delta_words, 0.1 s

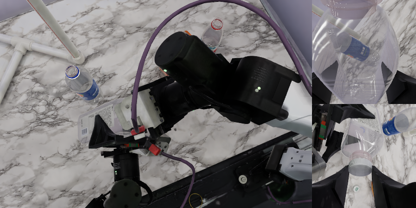R -17 527 117, -72 68 -13, -42 -27 87, 39. L -103 619 107, -10 6 99, 69 72 3, 77. Camera 777, 0 97 24, 100 0 0

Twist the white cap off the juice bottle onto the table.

R right 16 up 17 away 2 tipaway 13 ccw 12 tipleft 3 close 39 L left 5 near 1 ccw 1 close 41
